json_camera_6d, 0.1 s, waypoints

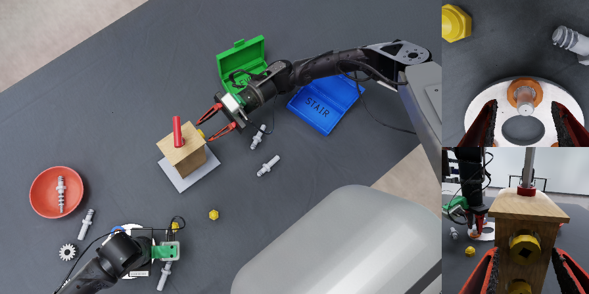R -35 -39 788, -80 58 -16, -60 -79 14, 39. L -188 263 841, 0 27 96, 1 96 -27, 48. Camera 919, 0 -28 -96
{"right": {"position": [-0.035, -0.039, 0.788], "rotation": [0.049, -0.209, -0.977, -0.597, -0.790, 0.139], "gripper": 0.039}, "left": {"position": [-0.188, 0.263, 0.841], "rotation": [1.000, -0.013, 0.007, 0.015, 0.964, -0.266], "gripper": 0.048}}

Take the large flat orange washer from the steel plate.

{"right": {"position": [-0.043, -0.032, 0.785], "rotation": [0.054, -0.212, -0.976, -0.598, -0.790, 0.138], "gripper": 0.040}, "left": {"position": [-0.186, 0.267, 0.858], "rotation": [1.000, -0.028, 0.004, 0.028, 0.963, -0.269], "gripper": 0.046}}
